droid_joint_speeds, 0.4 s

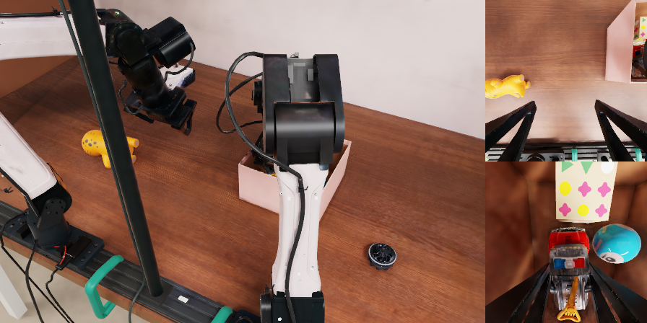R joints 29 109 73 -45 7 25, 344 -81 60, 21 -1 -98, 5 -100 2, 50. L joints -29 75 63 -59 -10 -27, 260 140 173, 35 0 -94, 0 -100 0, 85. Camera -318 -332 717, 66 35 -66, 46 -89 0

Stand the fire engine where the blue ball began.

[-0.07, -0.13, 0.63, -0.75, -0.04, -0.12, 0.91, 0.00, 0.00, 0.00, 0.00, 0.00, 0.00, 0.15]
